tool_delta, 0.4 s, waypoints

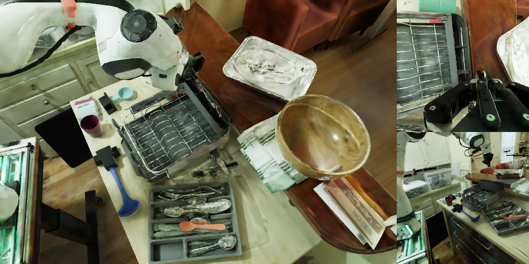R -13 608 564, 29 85 43, 81 -46 37, 4. Camera 960, 0 86 50, 100 -1 0

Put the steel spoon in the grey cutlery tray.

R383394478516486438496
